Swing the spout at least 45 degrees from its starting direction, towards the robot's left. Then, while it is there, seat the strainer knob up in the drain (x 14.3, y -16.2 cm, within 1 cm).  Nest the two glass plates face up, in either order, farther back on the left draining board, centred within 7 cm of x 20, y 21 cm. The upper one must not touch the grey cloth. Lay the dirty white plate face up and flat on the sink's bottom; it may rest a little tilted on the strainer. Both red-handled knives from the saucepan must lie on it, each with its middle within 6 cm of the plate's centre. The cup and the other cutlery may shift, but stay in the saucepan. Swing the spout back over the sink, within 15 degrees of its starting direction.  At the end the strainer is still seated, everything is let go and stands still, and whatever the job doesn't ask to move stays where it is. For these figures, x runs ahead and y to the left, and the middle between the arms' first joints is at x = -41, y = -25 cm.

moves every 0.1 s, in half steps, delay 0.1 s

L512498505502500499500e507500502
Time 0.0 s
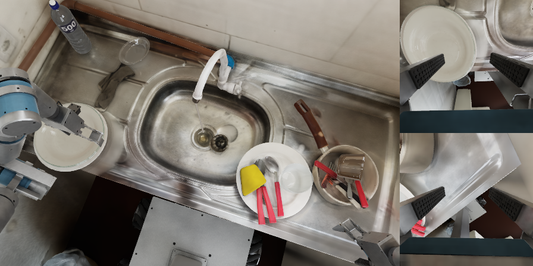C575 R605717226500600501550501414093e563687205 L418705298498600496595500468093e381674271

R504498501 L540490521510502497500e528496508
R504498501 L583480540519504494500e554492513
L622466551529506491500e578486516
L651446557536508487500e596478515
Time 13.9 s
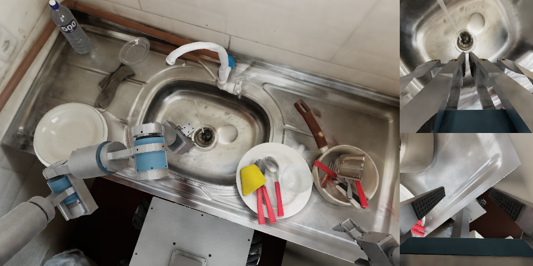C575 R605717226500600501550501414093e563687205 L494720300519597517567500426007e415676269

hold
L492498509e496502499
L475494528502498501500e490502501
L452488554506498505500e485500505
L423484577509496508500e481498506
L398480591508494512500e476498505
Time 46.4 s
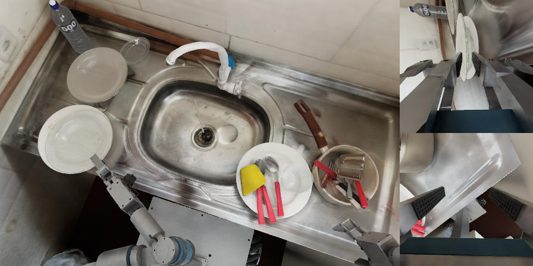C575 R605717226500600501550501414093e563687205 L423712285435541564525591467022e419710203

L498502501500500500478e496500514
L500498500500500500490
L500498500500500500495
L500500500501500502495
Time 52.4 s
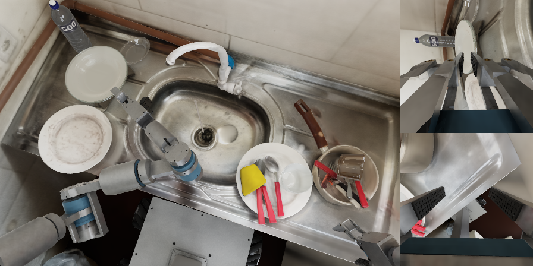C575 R605717226500600501550501414093e563687205 L435704336441551563538586466016e422687257

L479438485489500499508
L483454491491500498505
L493478496
L498496499
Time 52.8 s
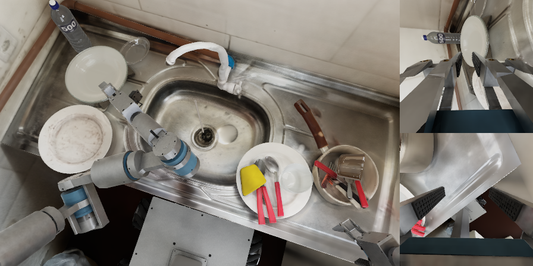C575 R605717226500600501550501414093e563687205 L432692334442556559539583460023e422682261

hold
hold
L501504496e499506496
L499516484501502504500e499520482
L498532467502502508500e499538463
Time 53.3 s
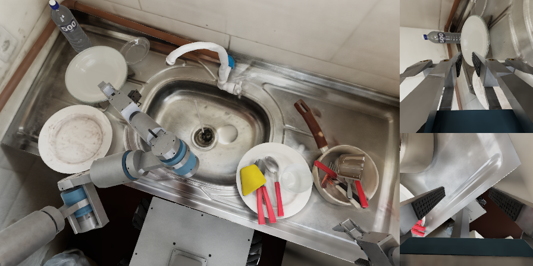C575 R605717226500600501550501414093e563687205 L431692333442556559539583460023e422683260

L498544451503500510500e500552446
L497550434505502511500e500560429
L497552420505502511500e496564416
L495550407503502511500e496562403
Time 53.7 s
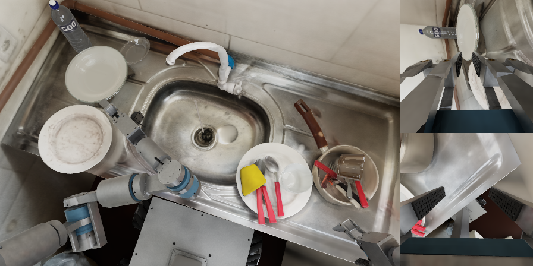C575 R605717226500600501550501414093e563687205 L430701321438549562532587463023e422694248

L493544400505502509500e495558395
L491538394505500509500e492552390
L489530393504500507500e494542389
L486520398504500505500e491532394
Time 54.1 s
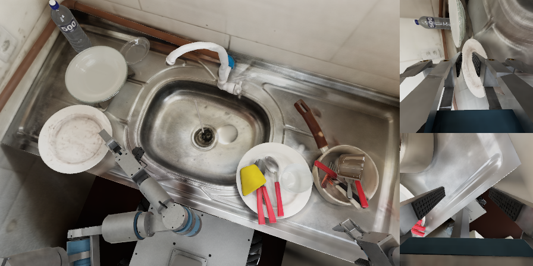C575 R605717226500600501550501414093e563687205 L429709300436542564526591466023e421705226

L484512407502498506500e492522404
L487506422e495512422
L491502442502500501500e495508441
L494500466e495504464
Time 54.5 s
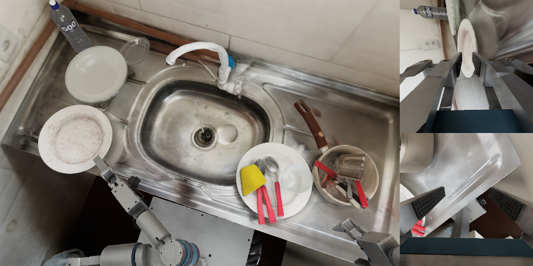C575 R605717226500600501550501414093e563687205 L426711281434539564523592468023e420710208

L498500486e500500487
hold
hold
hold
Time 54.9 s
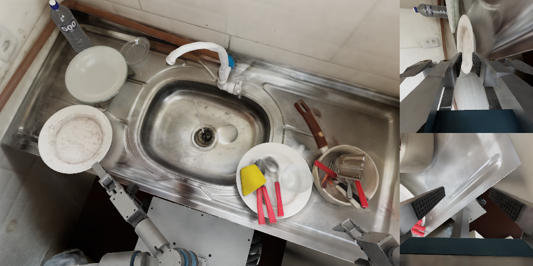C575 R605717226500600501550501414093e563687205 L425711278434538565522592469023e419710204

hold
L496510507
L489518514
L488520514498498501500
L489520514e497502482
L488518516e493502483
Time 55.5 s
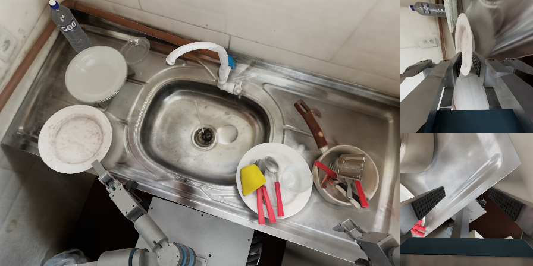C575 R605717226500600501550501414093e563687205 L424714281433539564523592468023e417711204

L486518515
L488514514
L487510512
L485508513
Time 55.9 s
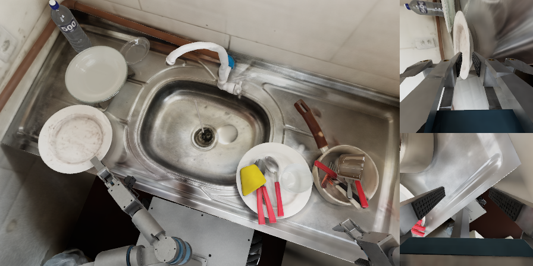C575 R605717226500600501550501414093e563687205 L421717284433539564523592468023e415711202

L486508515
L484510515
L484510515
L486510515
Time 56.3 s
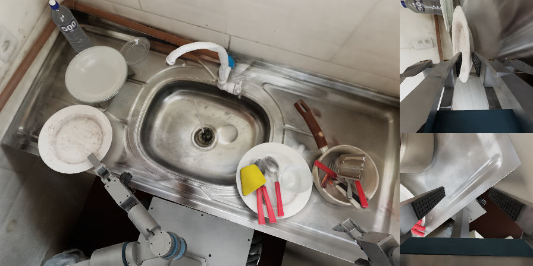C575 R605717226500600501550501414093e563687205 L418720287433539564523592468023e412712203

L492504509498500501477
L497500503498500501477
L500500500500500500489
L500500500500500500490
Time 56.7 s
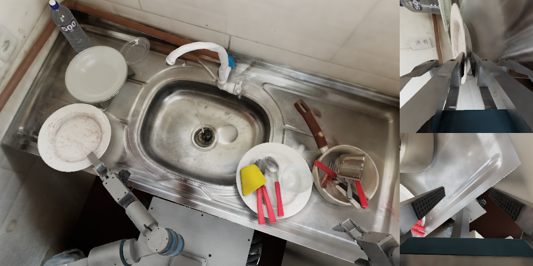C575 R605717226500600501550501414093e563687205 L416721288433539563523592467011e411712203

L500500500500500500490
hold
L499484498
L501470496
L515456495506504498490
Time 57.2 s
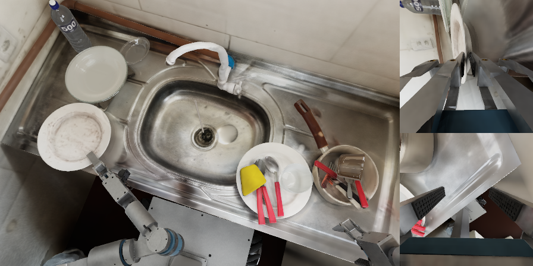C575 R605717226500600501550501414093e563687205 L416719288434539564522592466011e411712204

L528444496510510497490
L535440498510510499490
L537440499510510499490
L531450499510508499490
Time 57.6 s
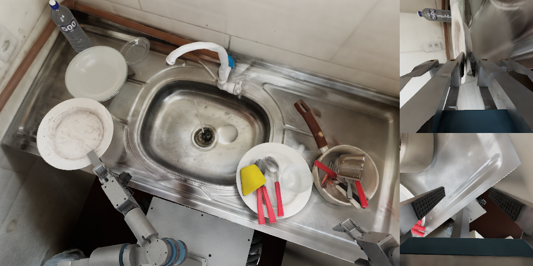C575 R605717226500600501550501414093e563687205 L422707287438536570521593470011e414711206

L523464499508506500490
L511482501e511498486
L502494499e505500482
hold
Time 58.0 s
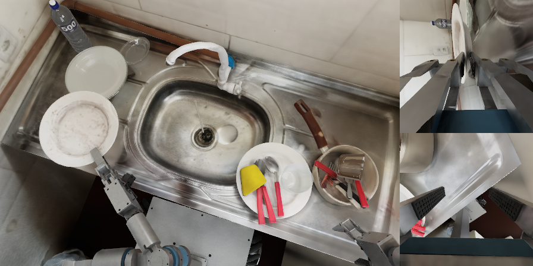C575 R605717226500600501550501414093e563687205 L426701288441533574520594474011e416711206

hold
hold
L504500505500502500490e499500498
L517504516498510501490e496502493
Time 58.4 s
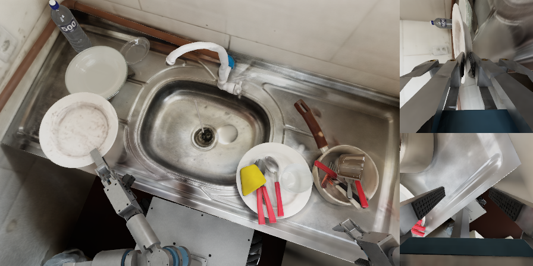C575 R605717226500600501550501414093e563687205 L426701288441533574520594474011e416711205

L535510527499518502490e491502484
L552514534499526502490e489504476
L566518539497532503490e485504471
L581520540497538503490e483504465
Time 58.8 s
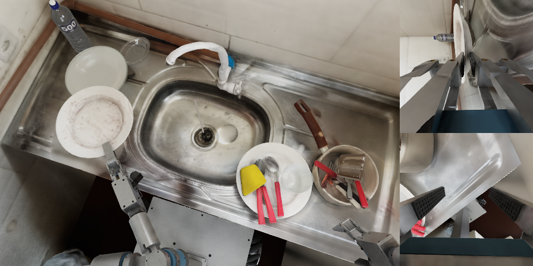C575 R605717226500600501550501414093e563687205 L436703294453534582514594469011e414711201

L594524534497542503490e480504462
L602526526496544501490e480502460
L607526516498544499491e480500460
L608524505499542498491e480500460
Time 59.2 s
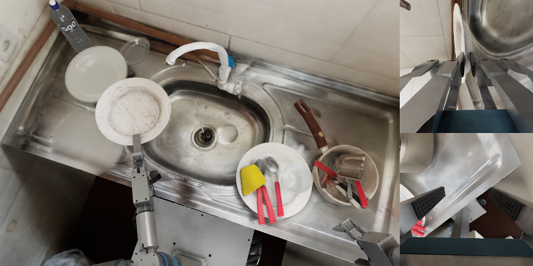C575 R605717226500600501550501414093e563687205 L454708301478535591503594465010e411712194

L605518495501540498491e480498462
L595514488501536496491e481498464
L583510483501532496491e484496467
L570506481501526496491e486496473
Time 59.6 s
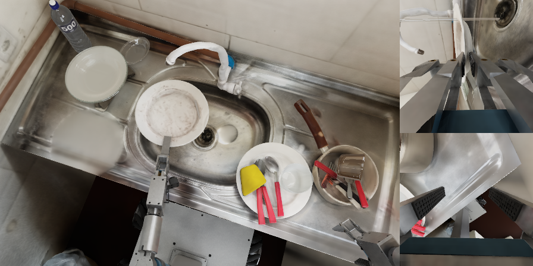C575 R605717226500600501550501414093e563687205 L477712300507535593495594465010e406712186

L549504483501518496491e490498482
L528502489501510498491e493498490
L509500495e496500495
hold
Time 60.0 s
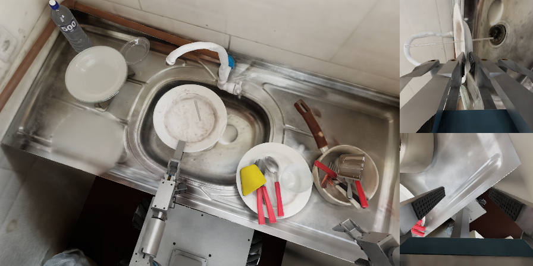C575 R605717226500600501550501414093e563687205 L488713297521534592492594467010e404711182

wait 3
L500512500494500500491
L501524502488500502491
L501528502486500502491
L500528500486500502492
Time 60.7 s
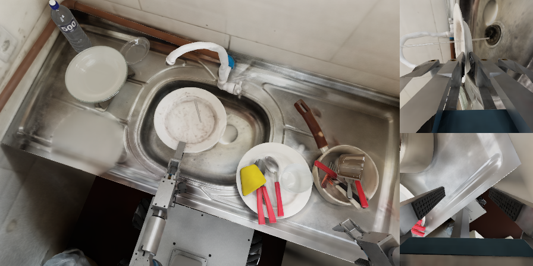C575 R605717226500600501550501414093e563687205 L488716297521539590491592462010e406711181

L502526499489500503492
L501526502489500503492e508502520
L501528502486500502492e508504527
L502526501488500502491
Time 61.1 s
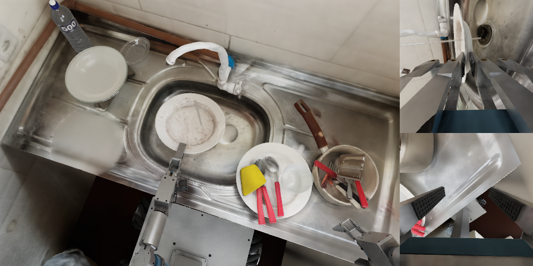C575 R605717226500600501550501414093e563687205 L488723297520548585489588453010e409710183

L500526500488500502492
L500526500487500504492
L502526501486500502506e509504537
L502524501486500502500e504506547
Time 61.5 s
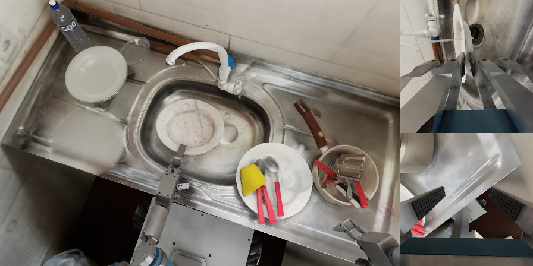C575 R605717226500600501550501414093e563687205 L488728297519557580487582445010e413710186

L500520500485500505514
L500518500482500503508
L500520500482500503511e518498547
L501520498482500503506e512500561
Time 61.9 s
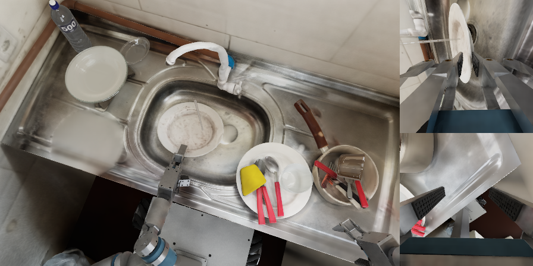C575 R605717226500600501550501414093e563687205 L488733297517567572484574435019e417710193

L500518500483500505508
L499520498485500505505
L500508492486500502500e506498546
L500496485488500502500e500498554
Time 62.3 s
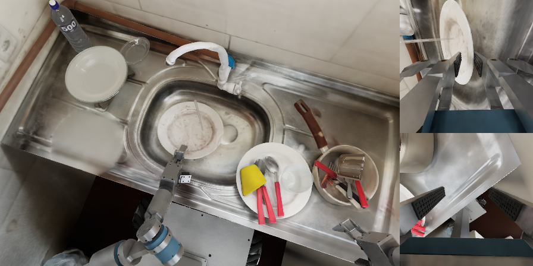C575 R605717226500600501550501414093e563687205 L488736296515576564482565426027e420710201

L498492488490500503500
L498492486492500502500
L497484482490500501500e507494538
L497474482488500502500e511490551
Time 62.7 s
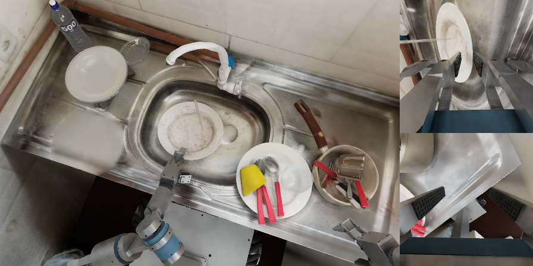C575 R605717226500600501550501414093e563687205 L487735294514580559481560423027e422709208

L501448504494500500500
L506428521498498494500
L512422547497496489508e529468575
L516422566493496483508e524460593
